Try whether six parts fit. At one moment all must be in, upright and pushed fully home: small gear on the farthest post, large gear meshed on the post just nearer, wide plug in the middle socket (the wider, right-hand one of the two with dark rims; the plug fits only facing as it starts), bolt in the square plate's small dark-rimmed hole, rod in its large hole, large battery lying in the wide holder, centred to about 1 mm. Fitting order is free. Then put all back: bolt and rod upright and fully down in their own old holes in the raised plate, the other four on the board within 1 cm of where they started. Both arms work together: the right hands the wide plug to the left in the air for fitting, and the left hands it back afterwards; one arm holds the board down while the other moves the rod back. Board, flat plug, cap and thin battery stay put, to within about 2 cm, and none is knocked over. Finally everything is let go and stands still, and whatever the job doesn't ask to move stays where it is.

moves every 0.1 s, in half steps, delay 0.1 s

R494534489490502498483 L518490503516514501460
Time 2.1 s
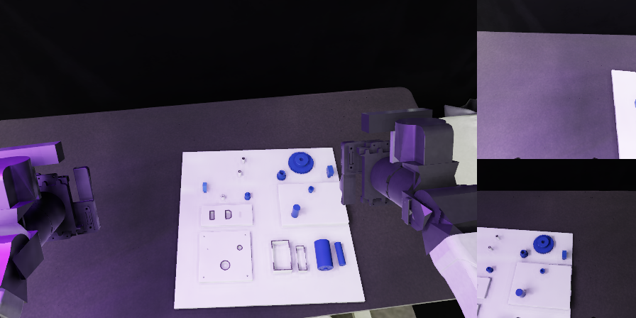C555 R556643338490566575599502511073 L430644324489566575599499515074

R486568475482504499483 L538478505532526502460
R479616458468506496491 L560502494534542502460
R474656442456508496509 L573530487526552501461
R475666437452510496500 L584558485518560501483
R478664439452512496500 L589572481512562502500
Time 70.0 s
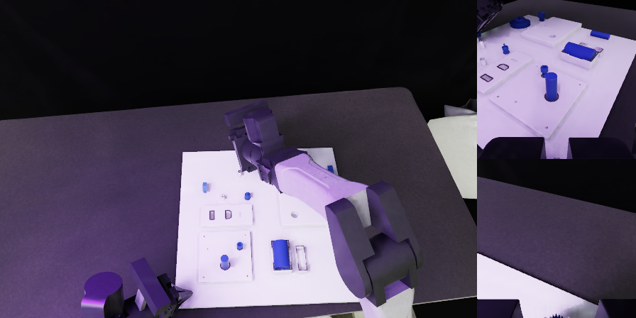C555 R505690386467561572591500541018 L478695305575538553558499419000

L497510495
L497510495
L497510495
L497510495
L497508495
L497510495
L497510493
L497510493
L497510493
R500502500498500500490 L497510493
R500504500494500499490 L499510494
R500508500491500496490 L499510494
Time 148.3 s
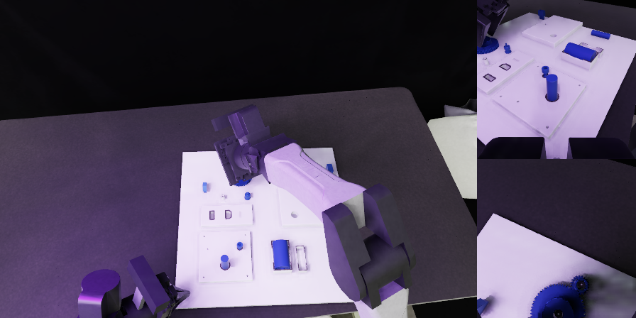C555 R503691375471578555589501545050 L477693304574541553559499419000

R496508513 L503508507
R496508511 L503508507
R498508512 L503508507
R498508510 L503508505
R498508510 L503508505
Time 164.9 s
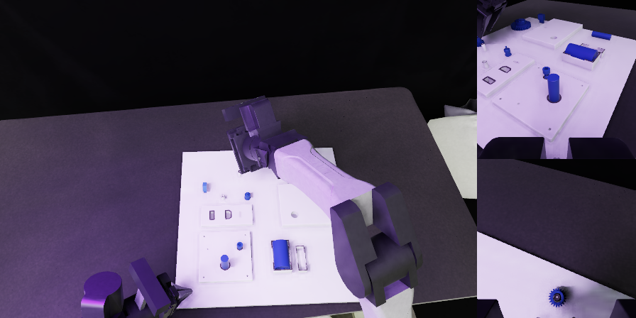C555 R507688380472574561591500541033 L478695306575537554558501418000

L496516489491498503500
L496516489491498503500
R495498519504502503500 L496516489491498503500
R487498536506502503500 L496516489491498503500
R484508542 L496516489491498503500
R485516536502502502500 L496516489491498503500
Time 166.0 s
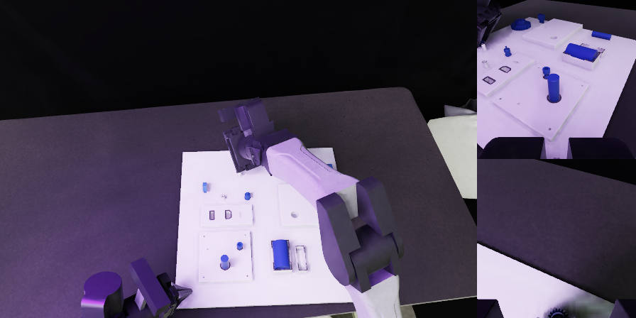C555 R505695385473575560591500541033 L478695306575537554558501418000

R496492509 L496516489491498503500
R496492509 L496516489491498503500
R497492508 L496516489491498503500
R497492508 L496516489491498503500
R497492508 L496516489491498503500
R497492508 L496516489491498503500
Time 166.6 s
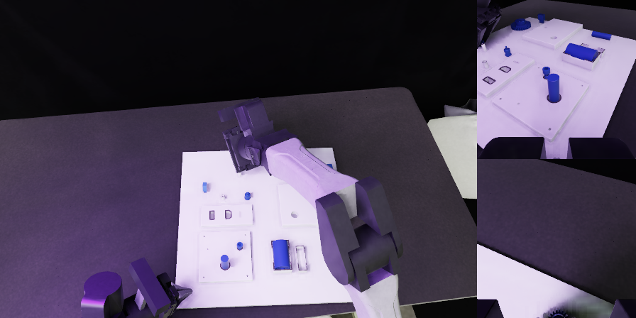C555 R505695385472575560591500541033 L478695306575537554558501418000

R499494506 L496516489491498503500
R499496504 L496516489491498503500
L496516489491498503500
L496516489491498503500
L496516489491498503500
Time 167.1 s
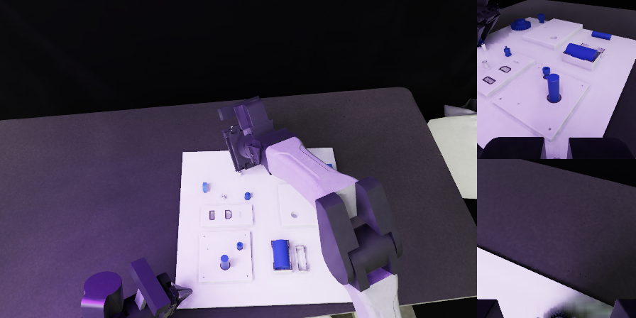C555 R504694386472575561591501541033 L478695306575537554558501418000

L496516489491498503500
R500498502502500500474 L496516489491498503500
R500498502502500500474 L496516489491498503500
R500498502502500500487 L496516489491498503500
R498500500502498500490 L496516489491498503500
R498500498500498500490 L496516489491498503500
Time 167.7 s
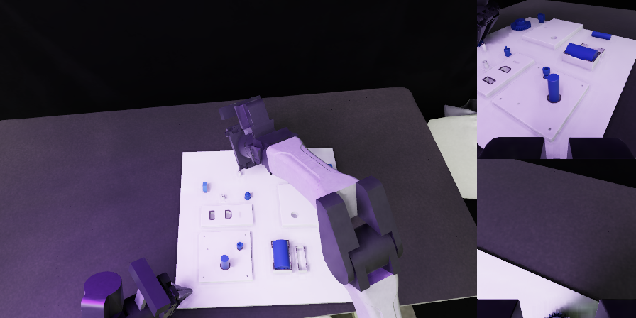C555 R505694386472574561591501540018 L478695306575537554558501418000

R498500498500498500490 L496516489491498503500
L496516489491498503500
L496516489491498503500
L496516489491498503500
L496516489491498503500
R500496498 L496516489491498503500
R498492498 L496516489491498503500
R498488498 L496516489491498503500
R498484498 L496516489491498503500
R500478498 L496516489491498503500
R498470500 L496516489491498503500
R498462500 L496516489491498503500
R500456500 L496516489491498503500
R500454500 L496516489491498503500
R500452498 L496516489491498503500
R500450498 L496516489491498503500
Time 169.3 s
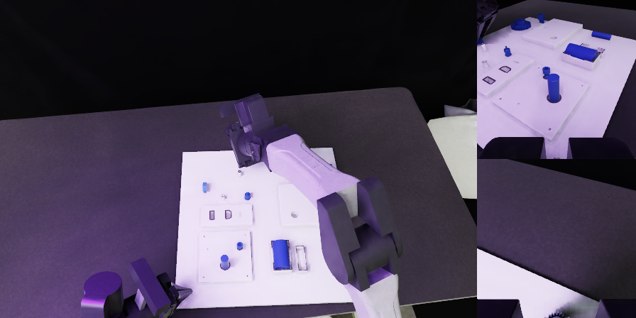C555 R505692386472575560591501541018 L478695306575537554558501418000

R502448498 L496516489491498503500
R502450498 L496516489491498503500
R502452498 L496516489491498503500
R500454498 L496516489491498503500
R500454498 L496516489491498503500
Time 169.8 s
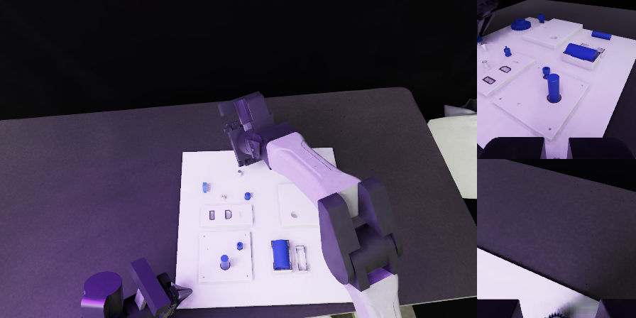C555 R505691386472575559591502541018 L478695306575537554558501418000

R500454500 L496516489491498503500
R502454500 L496516489491498503500
R502456500 L496516489491498503500
R502466500 L496516489491498503500
R500482500 L496516489491498503500
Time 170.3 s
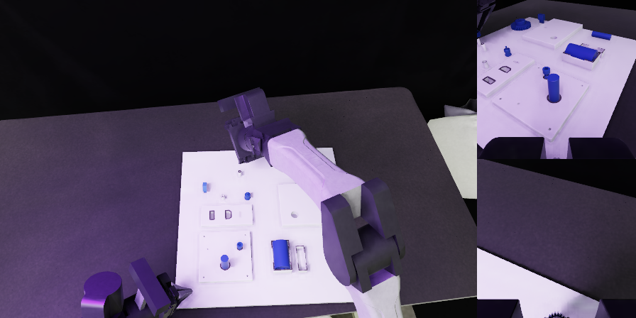C555 R505687386472575560591502541018 L478695306575537554558501418000

L496516489491498503500
R502514498 L496516489491498503500
R502516498 L496516489491498503500
R502514498 L496516489491498503500
R500514500 L496516489491498503500
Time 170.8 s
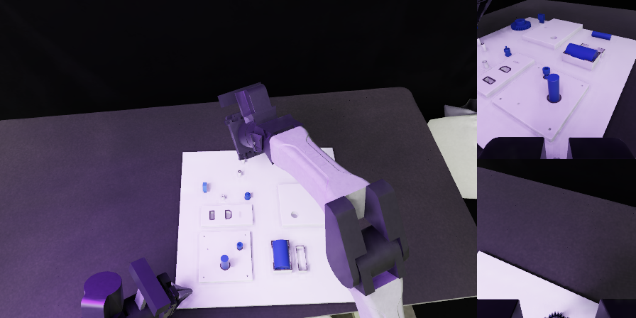C555 R505684386471574561591502541018 L478695306575537554558501418000

R502514500 L496516489491498503500
R500512500 L496516489491498503500
R500512500 L496516489491498503500
R500512500 L496516489491498503500
R500512500 L496516489491498503500
R526480492506506501490 L496516489491498503500
R551446487511510504490 L496516489491498503500
R585446470511514504490 L496516489491498503500
R608432473517520507490 L496516489491498503500
R598460487517518507490 L496516489491498503500
R576502493513516504490 L496516489491498503500
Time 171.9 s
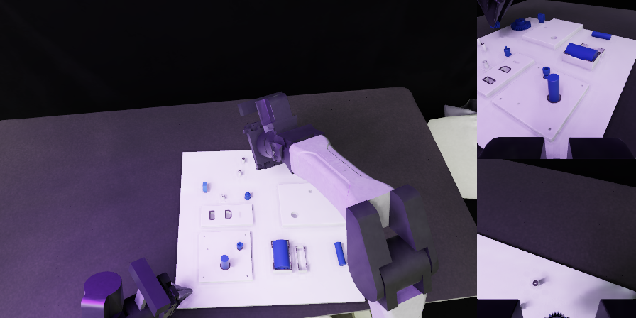C555 R518684379476575561594501535018 L478695306575537554558501418000

R544538494508510503490 L496516489491498503500
R529558483500506500490 L496516489491498503500
R515538486 L496516489491498503500
R508514499506502503490 L496516489491498503500
R501502506508500503490 L496516489491498503500
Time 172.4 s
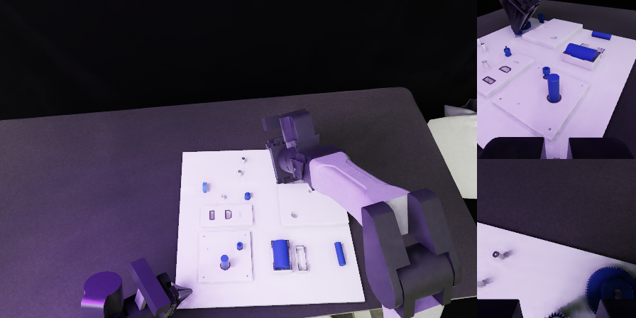C555 R528693374480577561596501529018 L478695306575537554558501418000

R501500508508500503490 L496516489491498503500
R501504504 L496516489491498503500
R504508503 L496516489491498503500
R504512501 L496516489491498503500
R504512503 L496516489491498503500
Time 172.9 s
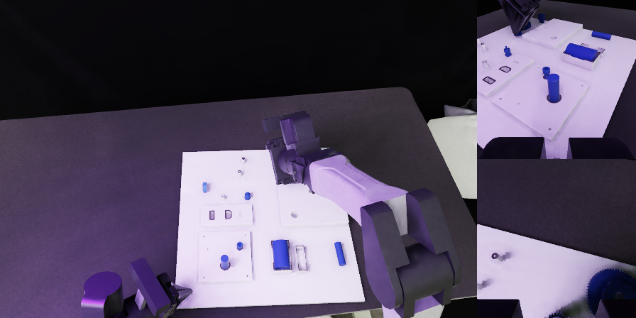C555 R527693375480575563596501529018 L478695306575537554558501418000

R504512503 L496516489491498503500
R504510501 L496516489491498503500
R504510501 L496516489491498503500
R504512499 L496516489491498503500
R504512499 L496516489491498503500
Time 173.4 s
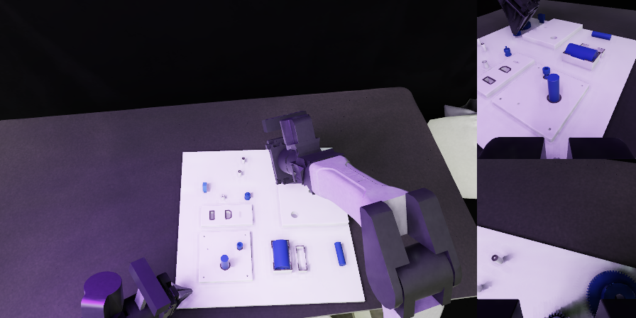C555 R527693376479574564596501529018 L478695306575537554558501418000

R504510499 L496516489491498503500
R502508498 L496516489491498503500
L496516489491498503500
L496516489491498503500
R500504498 L496516489491498503500
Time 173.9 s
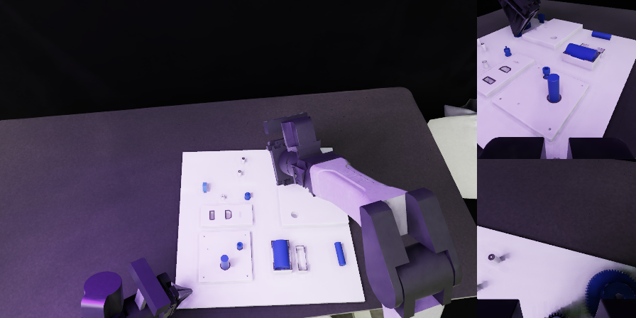C555 R528694376479574564596501529018 L478695306575537554558501418000

R501504496 L496516489491498503500
R501504496 L496516489491498503500
R501504496 L496516489491498503500
R501504496 L496516489491498503500
R501502496 L496516489491498503500
R501502496 L496516489491498503500
R501502496 L496516489491498503500
R500500498498500500516 L496516489491498503500
R500496498498500500516 L496516489491498503500
R498492500500500500514 L496516489491498503500
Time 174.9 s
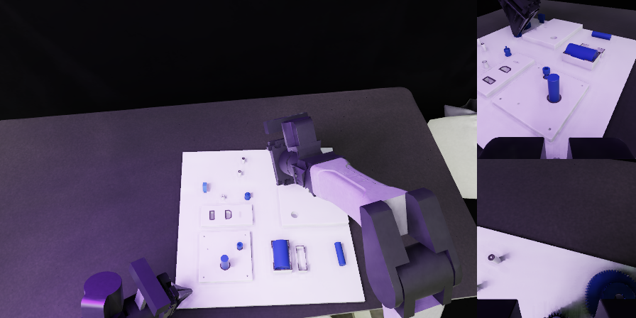C555 R528694376479574564596502529027 L478695306575537554558501418000

R498488502 L496516489491498503500
R497486504 L496516489491498503500
R497486504 L496516489491498503500
R495444505508500501500 L496516489491498503500
R495402507511500504500 L496516489491498503500
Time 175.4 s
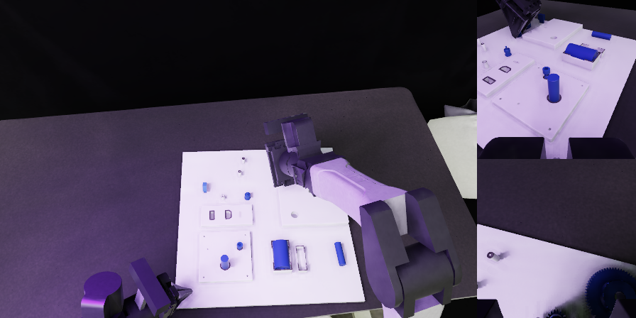C555 R528695375479574563596502529033 L478695306575537554558501418000

R492384497512498502500 L496516489491498503500
R491370492512496502500 L496516489491498503500
R477358471514490502500 L496516489491498503500
R464358451512484502500 L496516489491498503500
R443390411508474501500 L496516489491498503500
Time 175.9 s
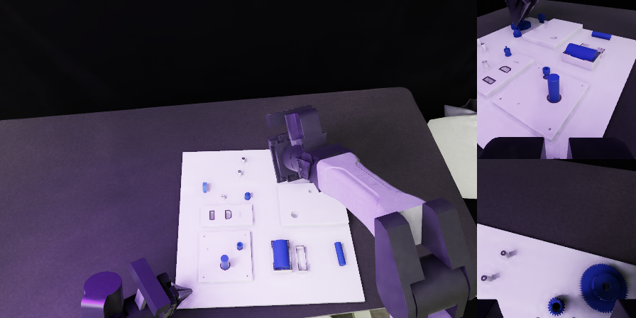C555 R528684372479575563595501530033 L478695306575537554558501418000

R426424379504466499500 L496516489491498503500
R422462356498462498500 L496516489491498503500
R425486352495462495500 L496516489491498503500
R430488359495462495500 L496516489491498503500
R431482366496464497500 L496516489491498503500
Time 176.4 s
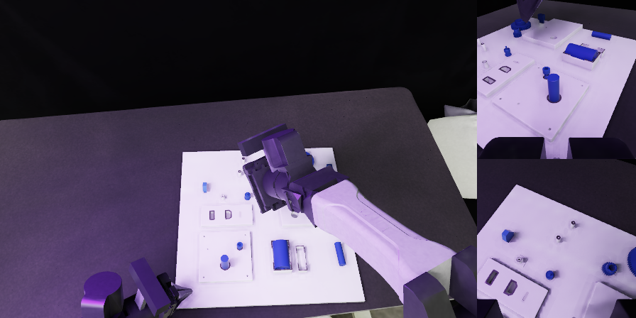C555 R514677347468577556587500550033 L478695306575537554558501418000

R433478372498466498500 L496516489491498503500
R435480375498468498500 L496516489491498503500
R447494397498474498500 L496516489491498503500
R458508419498482500500 L496516489491498503500
R475512447500490500500 L496516489491498503500
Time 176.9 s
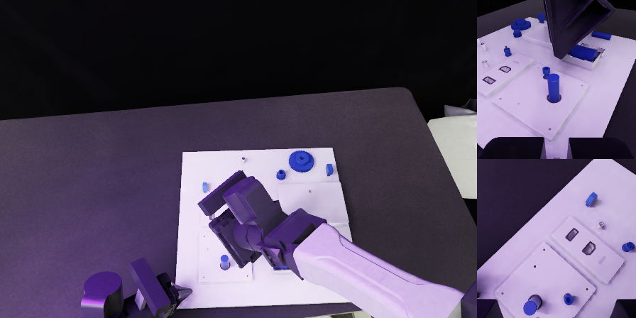C555 R501680321459581541571501570033 L478695306575537554558501418000

R482508464 L496516489491498503500
R484490489507500505500 L496516489491498503500
R481474505510502510500 L496516489491498503500
R481464515512502510500 L496516489491498503500
R483464515512502510500 L496516489491498503500
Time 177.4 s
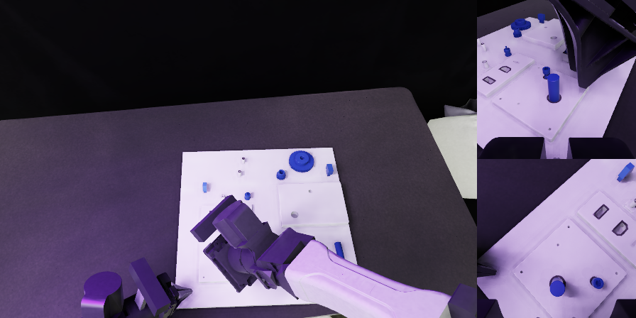C555 R500686314460585536568501573033 L478695306575537554558501418000

R485466516510502510500 L496516489491498503500
R485466514510502510500 L496516489491498503500
R485468514510502510500 L496516489491498503500
R488470512509502508500 L496516489491498503500
R490480508505502505500 L496516489491498503500
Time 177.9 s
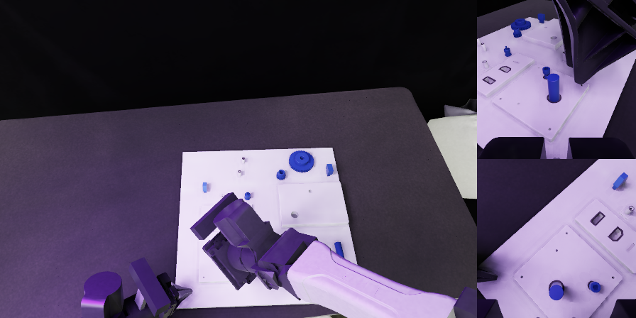C555 R499683315458582539569501573033 L478695306575537554558501418000

R493490503 L496516489491498503500
R496496501 L496516489491498503500
R496498501 L496516489491498503500
L496516489491498503500
L496516489491498503500
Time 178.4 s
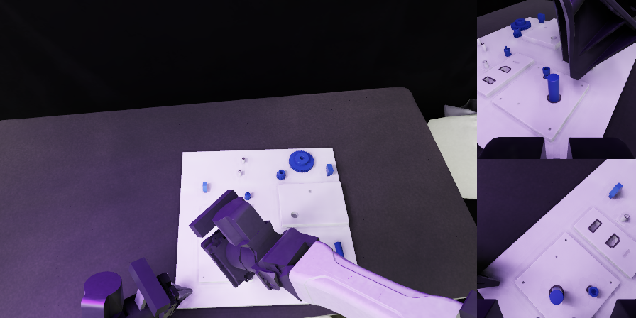C555 R498681316457581540569501572033 L478695306575537554558501418000

L496516489491498503500
R502504498 L496516489491498503500
R502504498 L496516489491498503500
R502504498 L496516489491498503500
R502504498 L496516489491498503500
R502504498 L496516489491498503500
R502504498 L496516489491498503500
R490512508500498500500 L496516489491498503500
R478522518502498500500 L496516489491498503500
R473532524 L496516489491498503500
R473534526 L496516489491498503500
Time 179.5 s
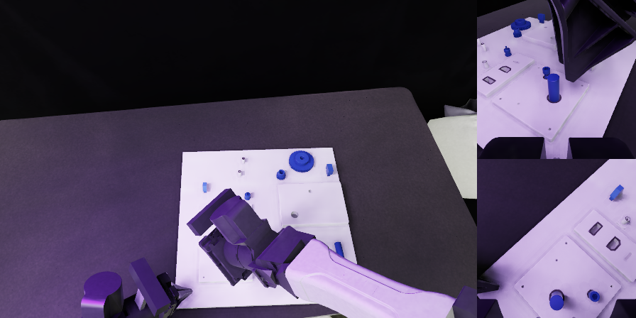C555 R497683317457581540569501572033 L478695306575537554558501418000

R480524519502498500500 L496516489491498503500
R483516515 L496516489491498503500
R485510514 L496516489491498503500
R488508512 L496516489491498503500
R490508508 L496516489491498503500
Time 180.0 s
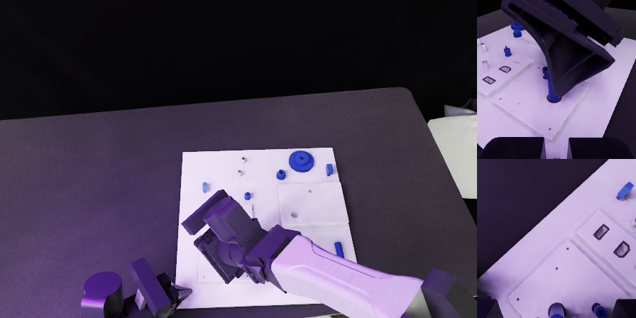C555 R495688319458582540569501572033 L478695306575537554558501418000

R493506507 L496516489491498503500
R495504505 L496516489491498503500
R495504503 L496516489491498503500
R497504504 L496516489491498503500
R498504502 L496516489491498503500
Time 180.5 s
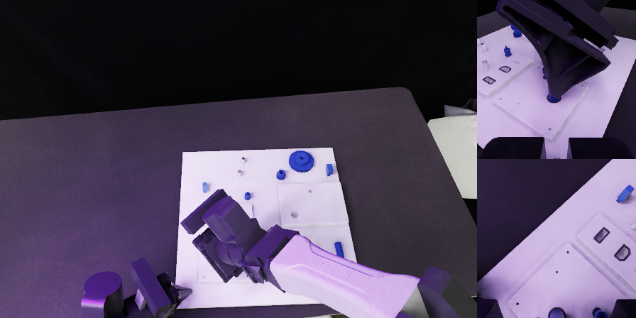C555 R494688320457581540569501572033 L478695306575537554558501418000

R500504502 L496516489491498503500
L496516489491498503500
L496516489491498503500
L496516489491498503500
L496516489491498503500
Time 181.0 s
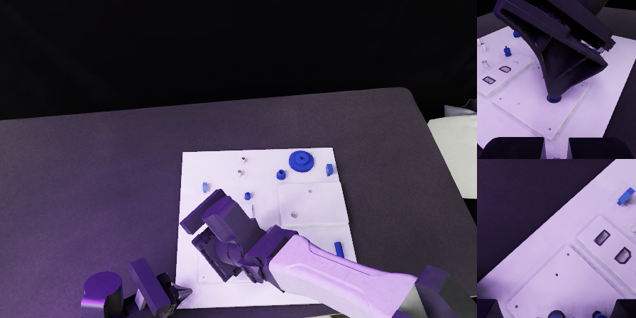C555 R494688320457581541569500573033 L478695306575537554558501418000

L496516489491498503500
L496516489491498503500
L496516489491498503500
L496516489491498503500
L496516489491498503500
R500502498498500500467 L496516489491498503500
R500502498498500500467 L496516489491498503500
R502502498498500500480 L496516489491498503500
R502502498498502500487 L496516489491498503500
R502502498500502500487 L496516489491498503500
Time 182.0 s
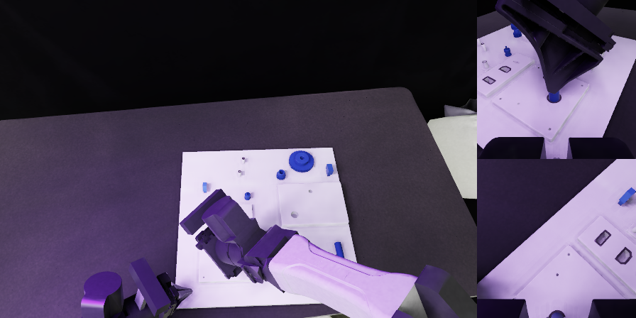C555 R493688320457581540569500573013 L478695306575537554558501418000

R502502498500502500487 L496516489491498503500
L496516489491498503500
L496516489491498503500
L496516489491498503500
L496516489491498503500
R502498500 L496516489491498503500
R500494500 L496516489491498503500
R500490500 L496516489491498503500
R500488500 L496516489491498503500
R500480500 L496516489491498503500
R498474502502498500490 L496516489491498503500
R500468502 L496516489491498503500
R500460502 L496516489491498503500
R500456500 L496516489491498503500
R500454500 L496516489491498503500
R500458500 L496516489491498503500
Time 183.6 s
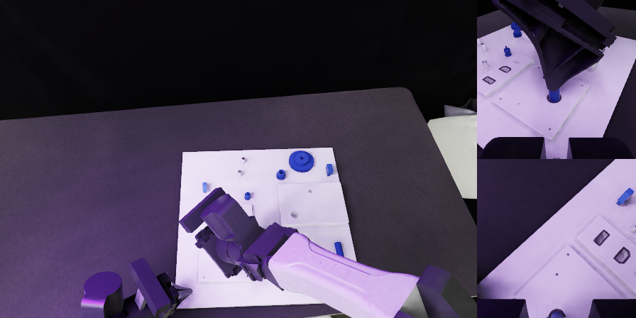C555 R494687320458581540569500572013 L478695306575537554558501418000

R500462502 L496516489491498503500
R500466502 L496516489491498503500
R497468504 L496516489491498503500
R495466505 L496516489491498503500
R495466505 L496516489491498503500
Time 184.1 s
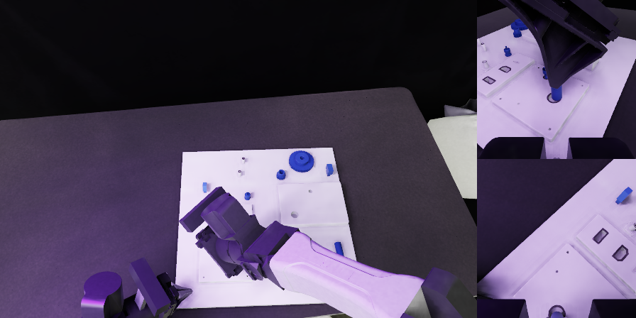C555 R494686319458582539569500572013 L478695306575537554558501418000

R495468505 L496516489491498503500
R495478503 L496516489491498503500
R500494500 L496516489491498503500
R502506498 L496516489491498503500
R502508498 L496516489491498503500
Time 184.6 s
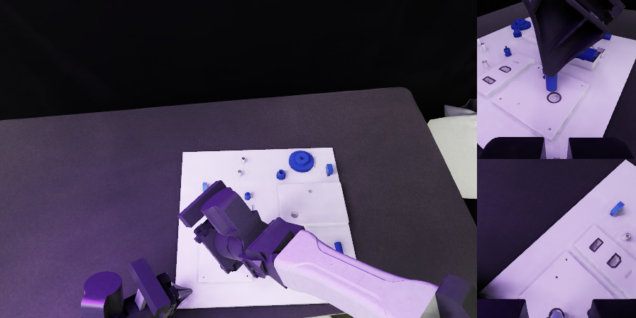C555 R493681320456580541569500573013 L478695306575537554558501418000

R500508498 L496516489491498503500
R500506498 L496516489491498503500
R500506500 L496516489491498503500
R500506500 L496516489491498503500
R500506500 L496516489491498503500
R500506498 L496516489491498503500
R500506498 L496516489491498503500
R506476511500504500490 L496516489491498503500
R512446524502508502490 L496516489491498503500
R548438551498520500490 L496516489491498503500
R580442573496532499490 L496516489491498503500
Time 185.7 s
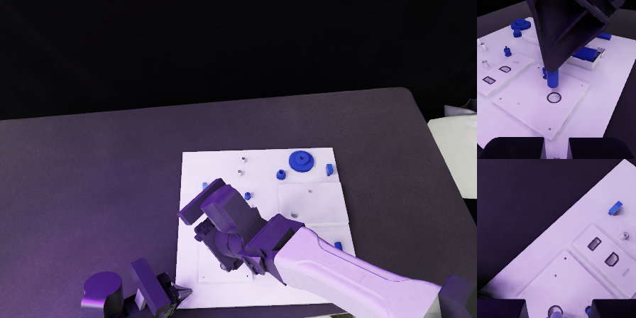C555 R494678322457580541569500572013 L478695306575537554558501418000

R615468584491540494490 L496516489491498503500
R628488578485542491490 L496516489491498503500
R623500571481542491490 L496516489491498503500
R618506570481540491490 L496516489491498503500
R600528552481534491490 L496516489491498503500
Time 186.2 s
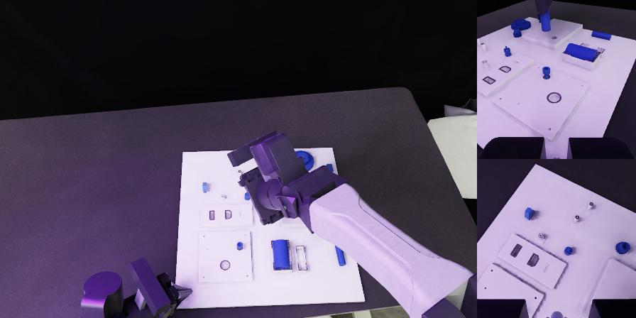C555 R516672341472583549587500549013 L478695306575537554558501418000

R587544534481528493490 L496516489491498503500
R560552519485520493490 L496516489491498503500
R538550517491514496490 L496516489491498503500
R522542512494510497490 L496516489491498503500
R518540511496510499490 L496516489491498503500
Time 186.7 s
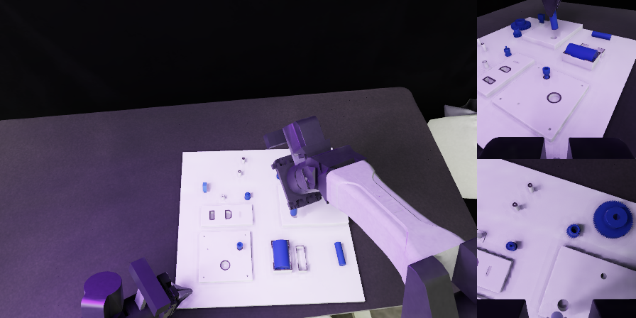C555 R531679348484588544594500535013 L478695306575537554558501418000

R515530509498508500490 L496516489491498503500
R513524506498508500490 L496516489491498503500
R507516505 L496516489491498503500
R503512505 L496516489491498503500
R503512505 L496516489491498503500
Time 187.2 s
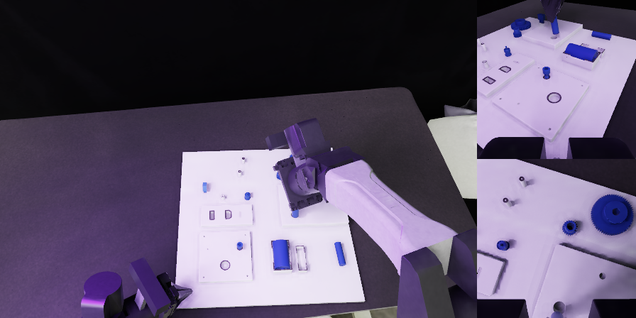C555 R532682348485589543594500533013 L478695306575537554558501418000

R503512505 L496516489491498503500
R504512503 L496516489491498503500
R504508501 L496516489491498503500
R504504501 L496516489491498503500
L496516489491498503500
